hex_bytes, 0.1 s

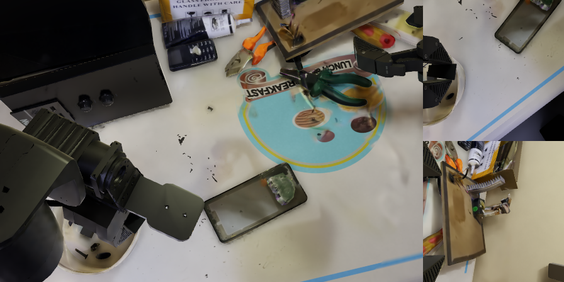R 264 637 413, -38 60 70, 88 0 48, 108. L -119 657 112, 0 100 0, -43 0 -90, 24. Camera 783, 0 94 33, 100 0 0

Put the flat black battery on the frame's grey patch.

8008008008008008000008A777680F8018018A4E09
